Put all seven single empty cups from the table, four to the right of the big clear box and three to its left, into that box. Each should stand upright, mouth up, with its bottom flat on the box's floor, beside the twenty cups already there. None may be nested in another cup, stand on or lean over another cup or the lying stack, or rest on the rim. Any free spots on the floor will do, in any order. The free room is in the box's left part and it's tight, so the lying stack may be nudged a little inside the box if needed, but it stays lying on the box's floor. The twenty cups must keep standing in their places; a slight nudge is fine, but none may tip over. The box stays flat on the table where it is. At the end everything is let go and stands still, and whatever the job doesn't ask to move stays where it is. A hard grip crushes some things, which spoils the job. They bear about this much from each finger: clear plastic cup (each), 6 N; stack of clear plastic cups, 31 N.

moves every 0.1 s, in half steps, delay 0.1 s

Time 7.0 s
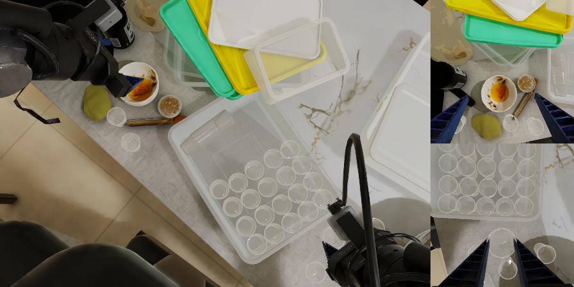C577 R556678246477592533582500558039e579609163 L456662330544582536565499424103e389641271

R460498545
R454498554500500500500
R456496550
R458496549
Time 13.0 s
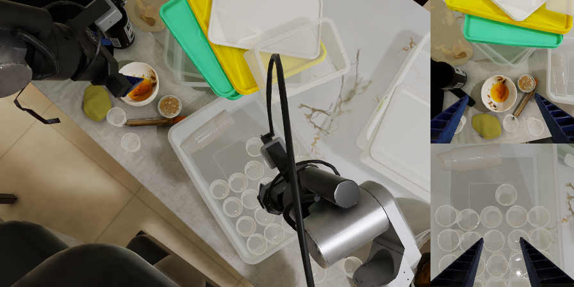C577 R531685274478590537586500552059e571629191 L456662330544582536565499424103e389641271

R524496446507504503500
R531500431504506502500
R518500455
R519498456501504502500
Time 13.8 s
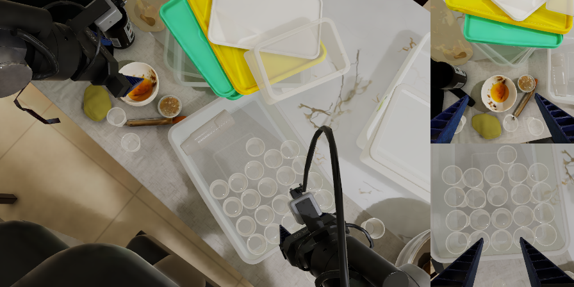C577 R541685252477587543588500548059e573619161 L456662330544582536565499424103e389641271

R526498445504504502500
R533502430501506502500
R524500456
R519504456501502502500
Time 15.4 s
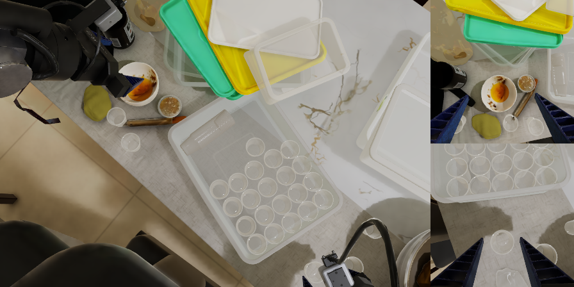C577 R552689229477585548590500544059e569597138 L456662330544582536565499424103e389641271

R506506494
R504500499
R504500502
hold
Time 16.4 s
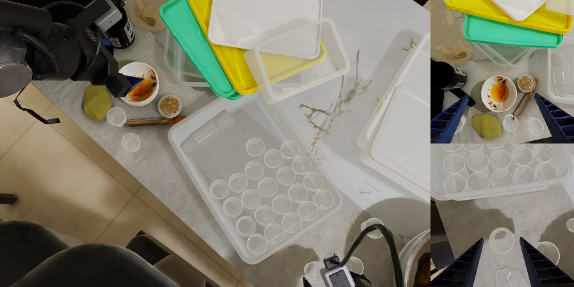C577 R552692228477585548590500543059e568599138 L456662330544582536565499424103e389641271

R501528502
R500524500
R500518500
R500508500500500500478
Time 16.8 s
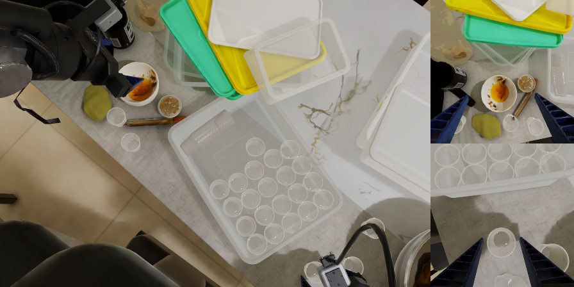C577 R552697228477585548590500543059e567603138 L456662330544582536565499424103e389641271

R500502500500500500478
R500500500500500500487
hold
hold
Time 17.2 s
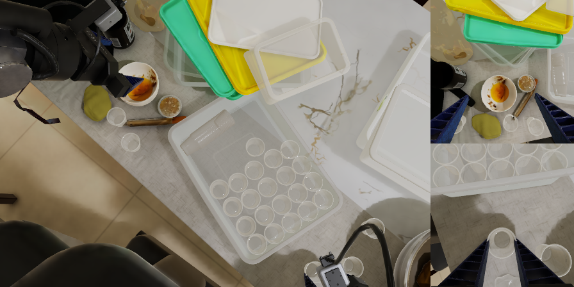C577 R552697228477585548590500543040e567602138 L456662330544582536565499424103e389641271

hold
R500480500
R500462500
R500440500
R498428501
R498426501
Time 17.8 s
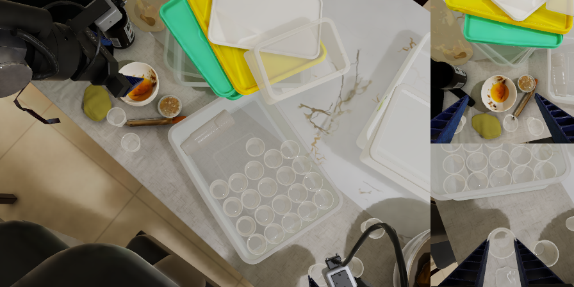C577 R553686228477585548591501542040e568595138 L456662330544582536565499424103e389641271

R497434499
R497464499
R498488501
hold
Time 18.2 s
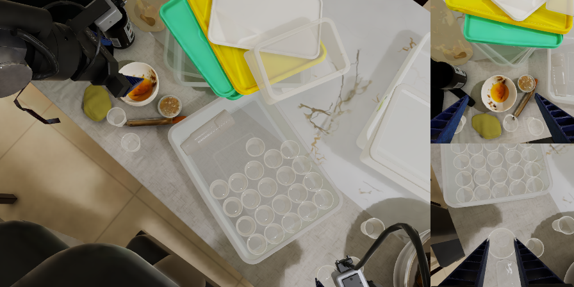C577 R553678228477585548591500543040e570586139 L456662330544582536565499424103e389641271

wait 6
R490500518
R482500538
R472500556
R468500564
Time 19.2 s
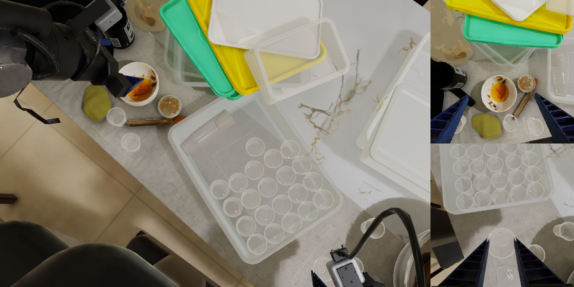C577 R550678234478585548591500542040e573591144 L456662330544582536565499424103e389641271

R465496571
R466496572
R468498571
R468498571
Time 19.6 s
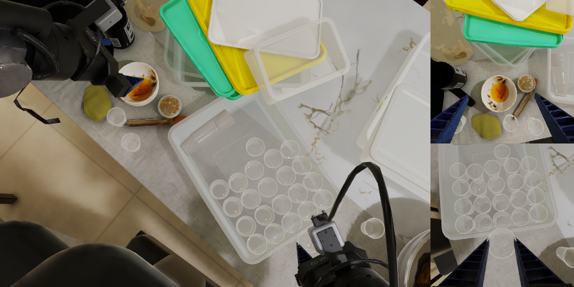C577 R543678248477585548591501543040e576607154 L456662330544582536565499424103e389641271

R480498546
R480500546502502499500
R477504556
R466500568
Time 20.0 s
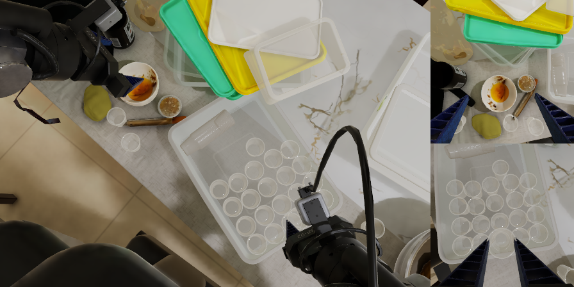C577 R538678259478585549591500542040e576618166 L456662330544582536565499424103e389641271

R482500545
R480500546
R475502557
R469498569
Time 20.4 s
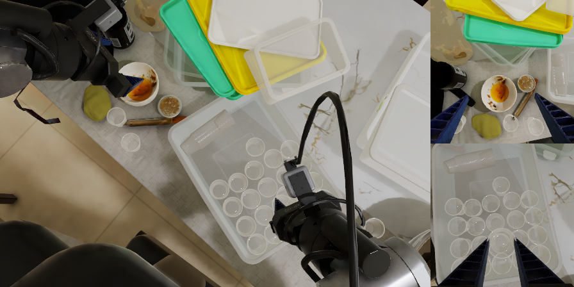C577 R533678270478584549591500542040e574625179 L456662330544582536565499424103e389641271

R483500543
R481502544
R475504557
R467500570500502500500
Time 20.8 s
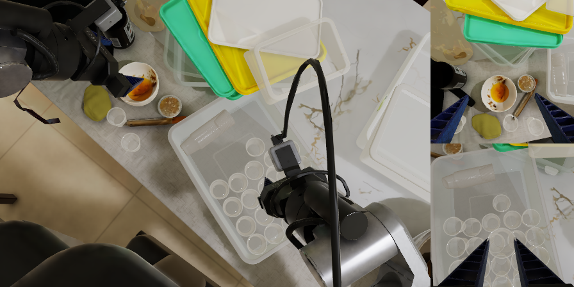C577 R528678280478584549591500542040e571628191 L456662330544582536565499424103e389641271

R484500544
R481502544
R477506556
R467504567
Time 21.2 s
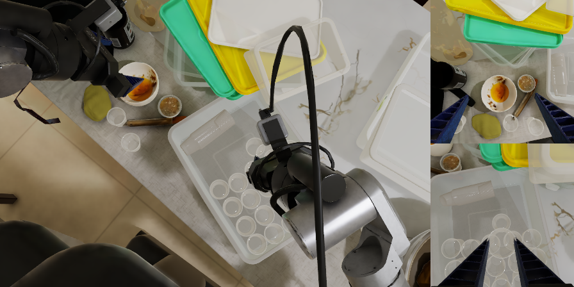C577 R523678291478584549591500541040e567630203 L456662330544582536565499424103e389641271

R483504543
R484514537
R483524540
R480524539
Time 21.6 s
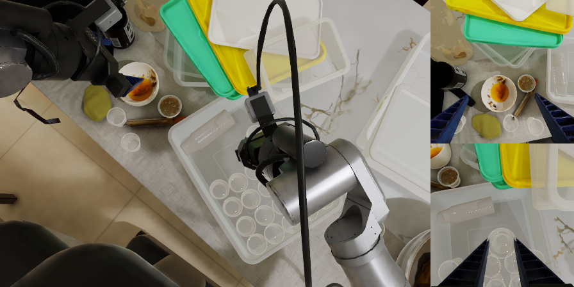C577 R519680300478585549591500541040e562631211 L456662330544582536565499424103e389641271

R488520532
R490516525
R494510513
R497512507
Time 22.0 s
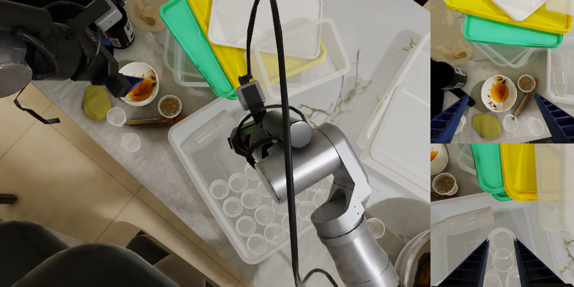C577 R517684305478585549591500540040e558632215 L456662330544582536565499424103e389641271

R497516507
R496518505
R498518504
R498518504
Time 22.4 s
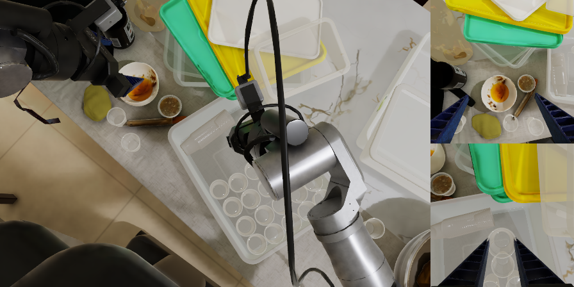C577 R517686306479585549591500541040e557632216 L456662330544582536565499424103e389641271

R498518501
R498514501
R498508501
R498504501
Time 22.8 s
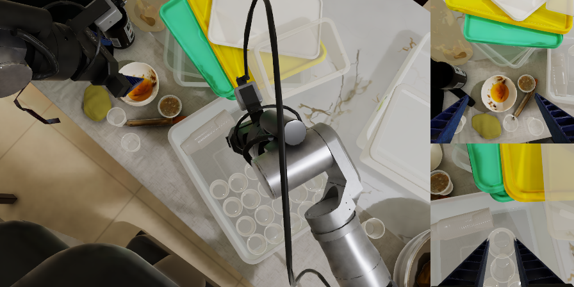C577 R517688306479585549591500540040e557633216 L456662330544582536565499424103e389641271

hold
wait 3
R499512503
R501520504
R501516502
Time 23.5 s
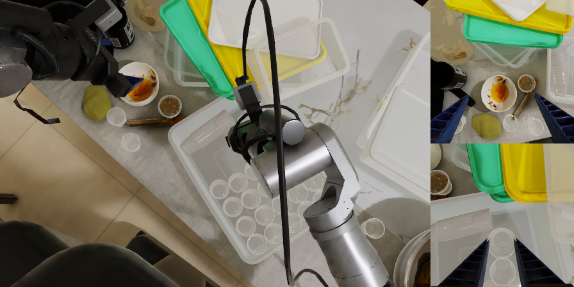C577 R516690307479585549591500541040e556634216 L456662330544582536565499424103e389641271

R500514500
R500514500
R500518500
R500516500
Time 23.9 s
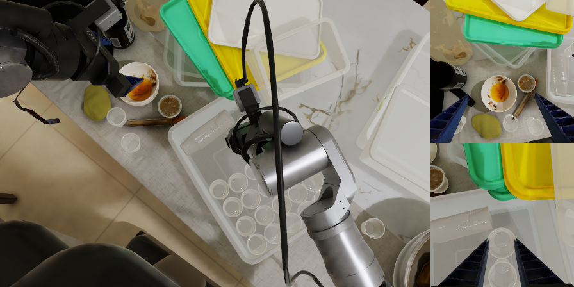C577 R517693307479585549591500541040e555635215 L456662330544582536565499424103e389641271

R499510498
R500510500
R500512500
R502510499
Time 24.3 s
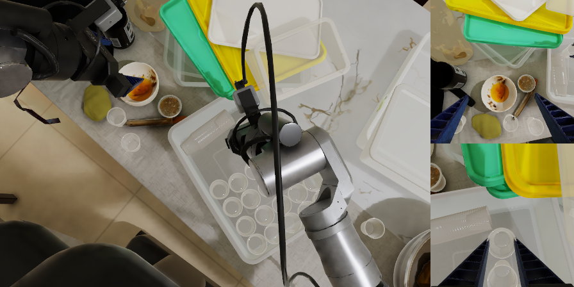C577 R517696307479585549591500541040e555635215 L456662330544582536565499424103e389641271

R500504500500502500507
R500500500500502500507
R499500498498500501505
hold
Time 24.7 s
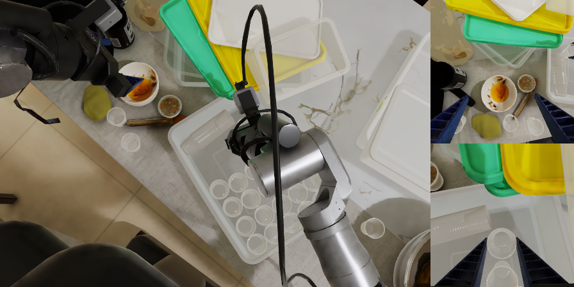C577 R516696307479585549592500540046e554636215 L456662330544582536565499424103e389641271

hold
hold
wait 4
R502480496
R506458494
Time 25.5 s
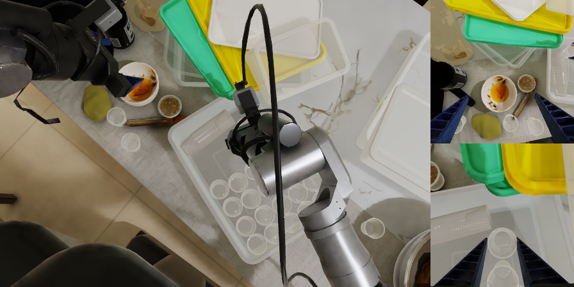C577 R517695306479585548591500540046e555635214 L456662330544582536565499424103e389641271

R521444477502516499513
R535446458502530499513
R538466444503534501508
R539480443503536501500
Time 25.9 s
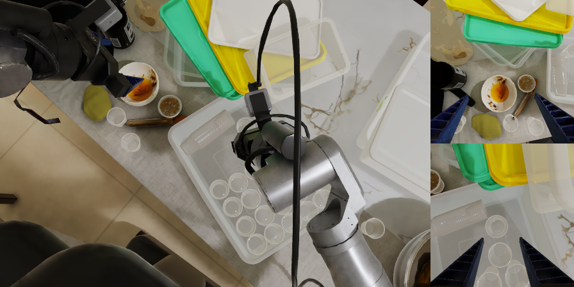C577 R523685299488585552597500523059e558635210 L456662330544582536565499424103e389641271

R521494460500522500500
R522496464500522500500
R534498454502534499500
R539500443500538500500
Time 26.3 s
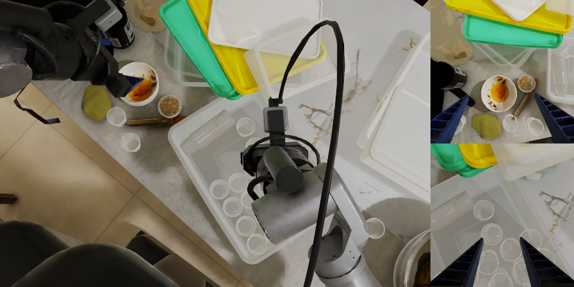C577 R530684290501585553600499501059e559638202 L456662330544582536565499424103e389641271

R534500442501536502500
R539500446503538501500
R536502445500538500500
R534500446500538500500
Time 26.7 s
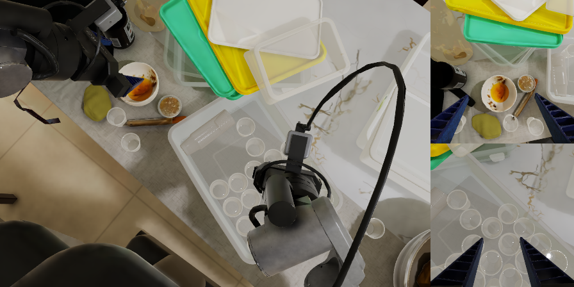C577 R538685279515584552596499473059e558641193 L456662330544582536565499424103e389641271

R534500449500538500500e504502473
R531500449501538502500e506498477
R535500448502538499500
R533502448500538500500
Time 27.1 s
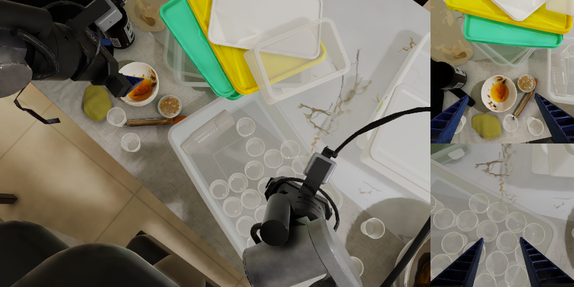C577 R546684269530584546585499447059e558643188 L456662330544582536565499424103e389641271

R533502448500538500500
R534500449500538500500
R534500446500538500500e563448502
R537500447500538500500
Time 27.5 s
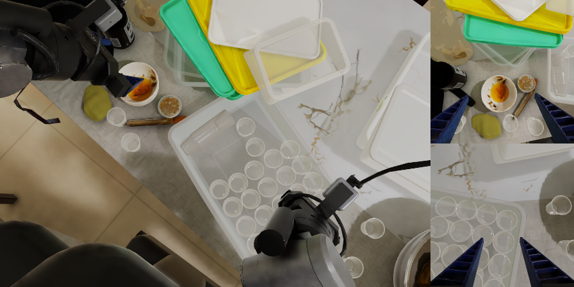C577 R553685258541584535565501424059e561639186 L456662330544582536565499424103e389641271

R544494450499534496500
R540496448501534497500
R541498446501536497500
R541500442499536498500e535442499
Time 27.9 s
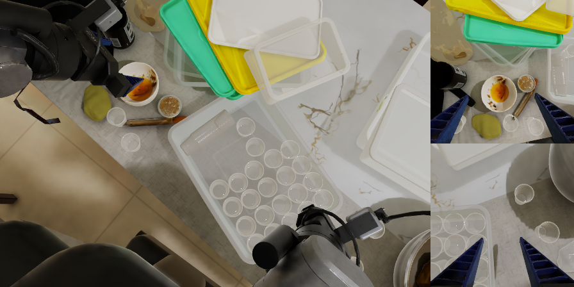C577 R562685247550584523541500409059e574625187 L456662330544582536565499424103e389641271

R542500444499534498500
R526500466500520500500
R519504471500518500500e513474491
R521506467500520500500e514468493
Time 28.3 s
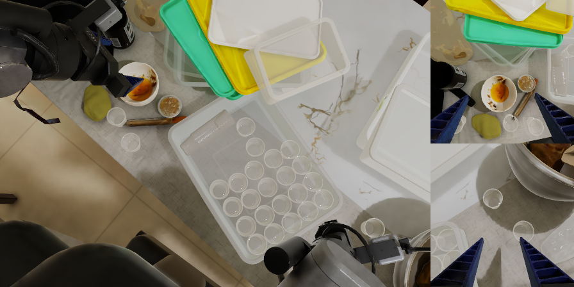C577 R568685238553584513523500403059e578618185 L456662330544582536565499424103e389641271

R524506467499518498500
R520508472500516500500
R513506480500510500500e509476496
R509508485e511472502
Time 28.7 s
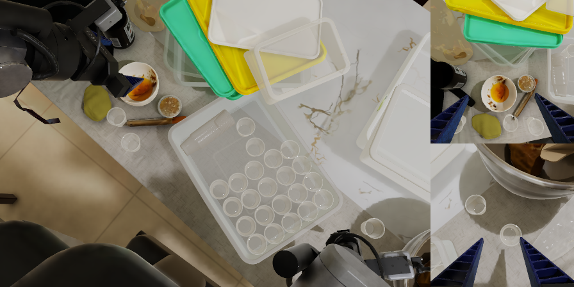C577 R572686233555583507512500401059e580614184 L456662330544582536565499424103e389641271

R508510490500502500500
R505514489
R506514491
R506514487498502501500e505484504
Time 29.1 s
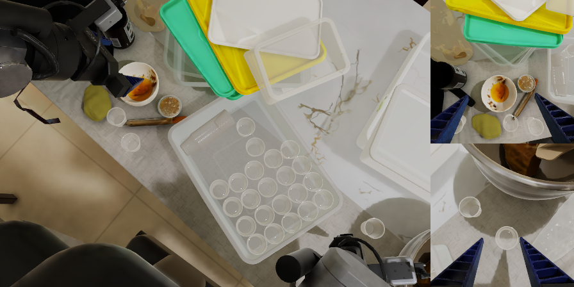C577 R573688231555583507511500401059e582611184 L456662330544582536565499424103e389641271

R507512488500504500500e507480507
R507506493
R502504496
hold
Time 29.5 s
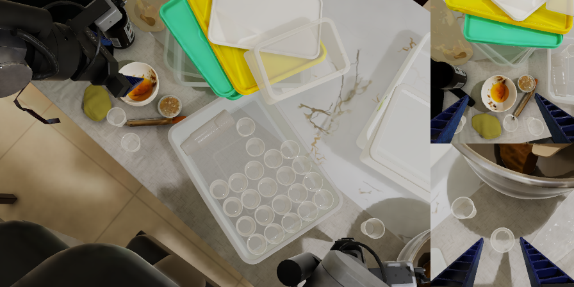C577 R574690230555583506510500400059e582609184 L456662330544582536565499424103e389641271

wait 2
R501512497
R501522497
R498530497
R498532497
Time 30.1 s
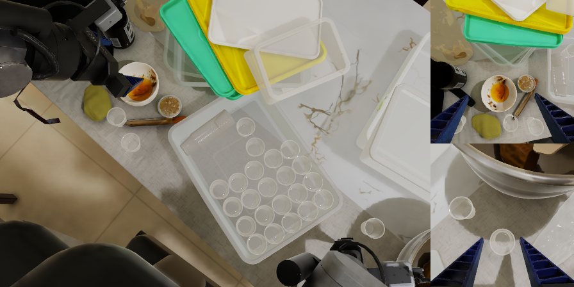C577 R574693230555583506510501400059e582610184 L456662330544582536565499424103e389641271

R498526497e499502513
R499520496e502496513
R500508500497500499478
R499502498498500501478
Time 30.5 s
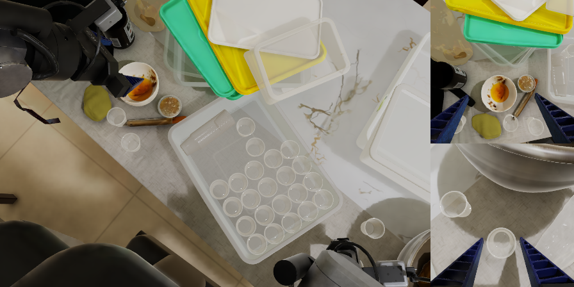C577 R574697229555583505509500400051e582610185 L456662330544582536565499424103e389641271

R498500501500500500487
hold
hold
hold
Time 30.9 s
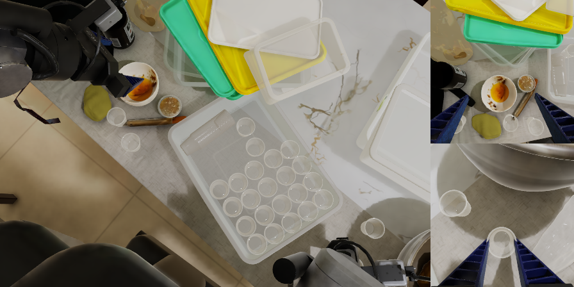C577 R574697229555583505509500400040e582610185 L456662330544582536565499424103e389641271

R500480500
R500462500
R501438504
R499426503
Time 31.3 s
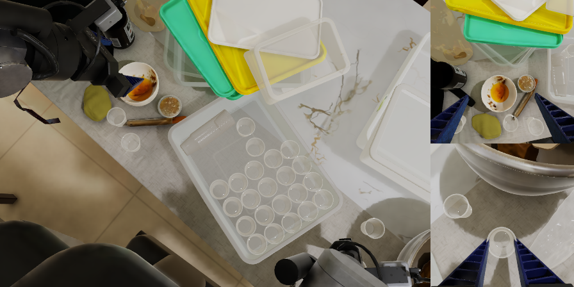C577 R574690229555584504509499400040e583607185 L456662330544582536565499424103e389641271

R500426507
R500434507e512446507
R499462506e507460507
R501486504
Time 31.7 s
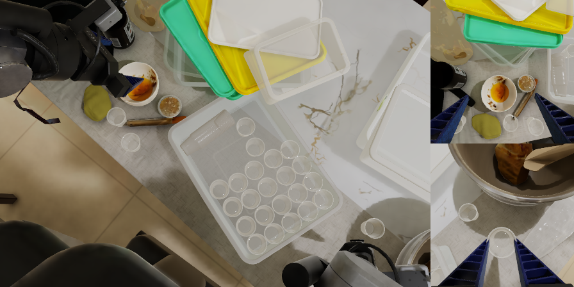C577 R574678229555583505509500400040e584599186 L456662330544582536565499424103e389641271

hold
hold
hold
R488500518500496500500
R478500536500494500500
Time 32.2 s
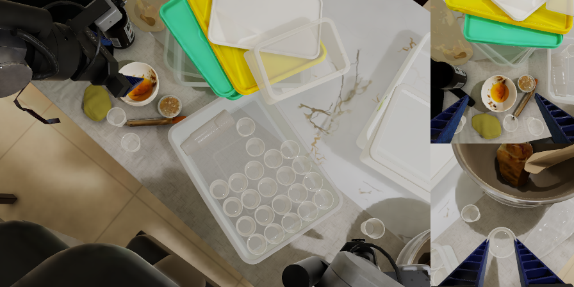C577 R573678230555583505510500401040e584599189 L456662330544582536565499424103e389641271

R470500553500492500500
R469498561500492500500e488498573
R466498565502492499500e486488576
R469498566502490499500
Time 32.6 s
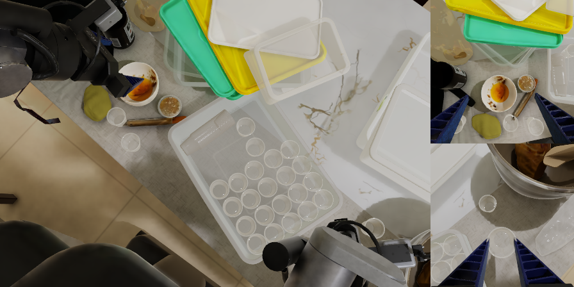C577 R566678242554583509516500401040e582601200 L456662330544582536565499424103e389641271

R468500564500488500500
R466500565500490500500
R480498542e482478550
R480498542500494500500e482470550
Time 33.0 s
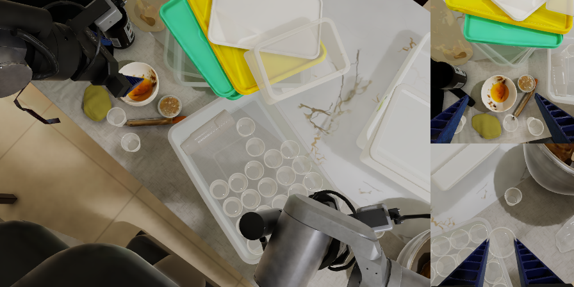C577 R559678253553584512522500403040e577601213 L456662330544582536565499424103e389641271

R476498554501490497500
R465500566502486499500
R480500539499492498500
R479500540500494500500e475472543
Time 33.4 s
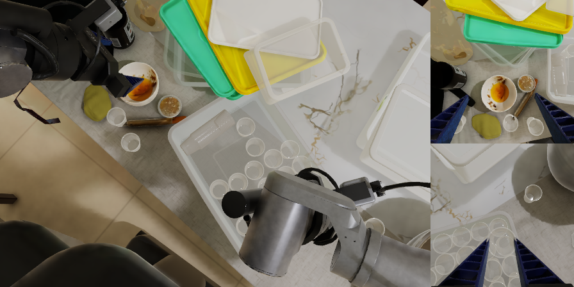C577 R554678263553584516529500404040e572597222 L456662330544582536565499424103e389641271

R471500555500490500500e466466551
R469496569501488497500
R481498541501494497500
R479498540500494500500
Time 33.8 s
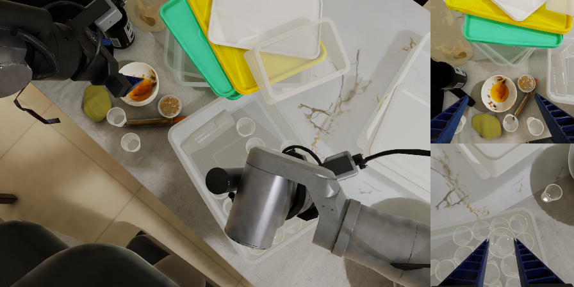C577 R549678273552583519535499406040e566594230 L456662330544582536565499424103e389641271

R471500555500490500500e465486535
R463498567503490501500e458484542
R481498541502494499500
R480500542500494500500
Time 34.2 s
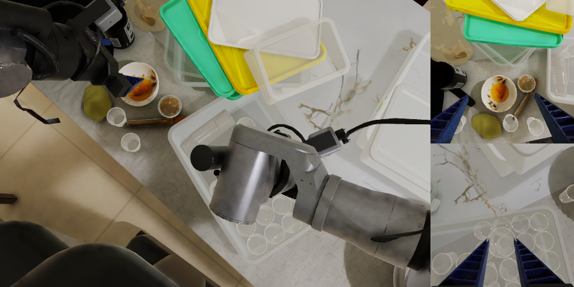C577 R543678283550583523541500409040e560593237 L456662330544582536565499424103e389641271

R471504555500492500500
R462504566500490500500
R479500540
R484510534502496499500
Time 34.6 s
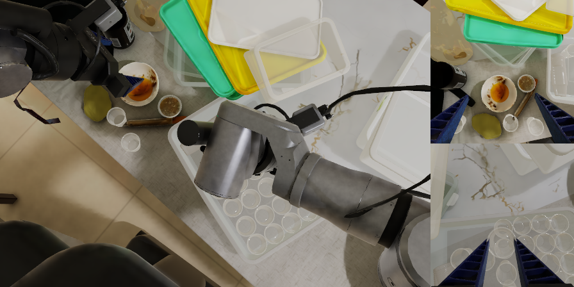C577 R537679293549584525546499411040e553594241 L456662330544582536565499424103e389641271

R483522535502494499500
R480526535
R487522528498496501500
R488516522
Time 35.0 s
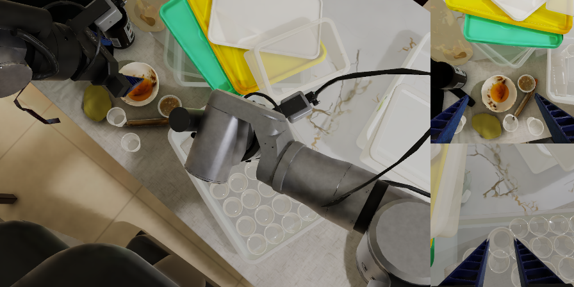C577 R533683300548584527550500413040e548596244 L456662330544582536565499424103e389641271

R495510511
R498514504
R499516503
R498518504
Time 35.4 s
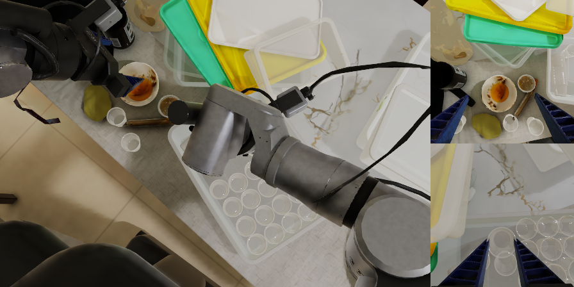C577 R532685301547584527550500413040e546598245 L456662330544582536565499424103e389641271

R498516504
R499516503500498500500
R499516503
R500514500
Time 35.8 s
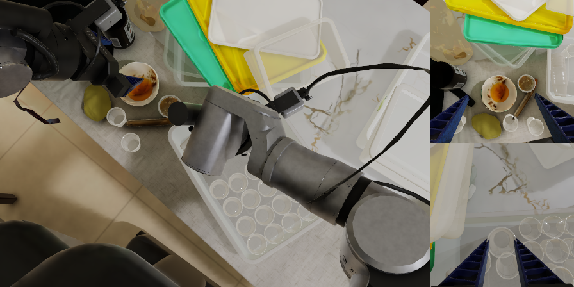C577 R532688302547584528551500414040e545600245 L456662330544582536565499424103e389641271

R499508498
hold
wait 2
R499512498
R499520498
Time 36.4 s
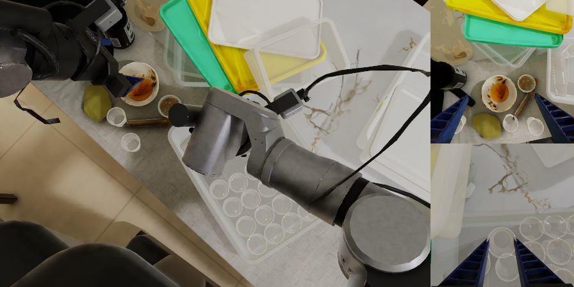C577 R532689302547584528551500414040e545601245 L456662330544582536565499424103e389641271

R501516497
R502514499
R500514500
R500516500
